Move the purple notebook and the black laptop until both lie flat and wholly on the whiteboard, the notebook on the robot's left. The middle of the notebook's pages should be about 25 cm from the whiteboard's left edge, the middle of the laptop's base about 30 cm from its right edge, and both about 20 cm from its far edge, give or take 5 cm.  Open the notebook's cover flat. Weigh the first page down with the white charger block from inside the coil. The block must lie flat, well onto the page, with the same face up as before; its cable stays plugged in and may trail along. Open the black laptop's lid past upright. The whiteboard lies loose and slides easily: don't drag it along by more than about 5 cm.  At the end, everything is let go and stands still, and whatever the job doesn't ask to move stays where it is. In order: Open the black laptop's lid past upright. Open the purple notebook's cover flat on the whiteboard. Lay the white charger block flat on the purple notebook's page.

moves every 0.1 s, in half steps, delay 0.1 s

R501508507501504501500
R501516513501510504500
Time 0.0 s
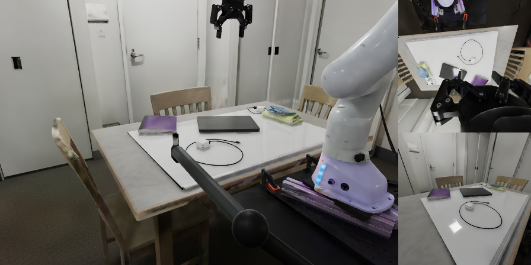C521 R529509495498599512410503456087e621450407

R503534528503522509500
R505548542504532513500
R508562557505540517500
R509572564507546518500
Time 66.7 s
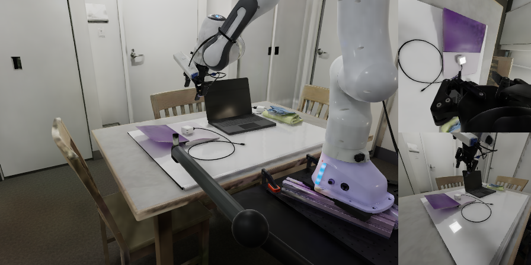C521 R494567539473588539449453572087e582452447

hold
hold
hold
hold
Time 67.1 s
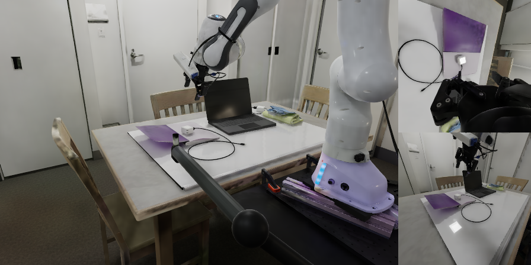C521 R494567539473588539449453572087e582452447

done
